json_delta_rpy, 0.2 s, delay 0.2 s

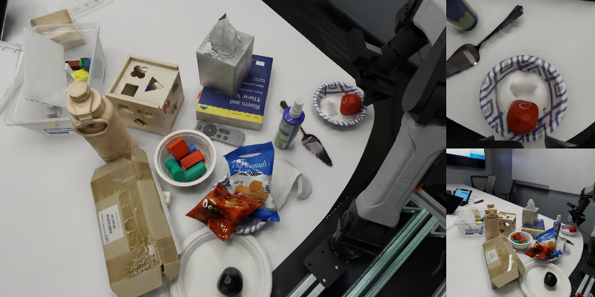R 220 -326 91, 22 27 -94, 71 -70 -4, 67. Camera 102 268 701, 34 -29 -89, -64 -77 0

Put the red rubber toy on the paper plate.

{"arm": {"position": {"x": 0.5, "y": 1.7, "z": -10.5}, "rotation": {"roll": 0.1, "pitch": 0.1, "yaw": 0.0}, "grip": 0.91}}
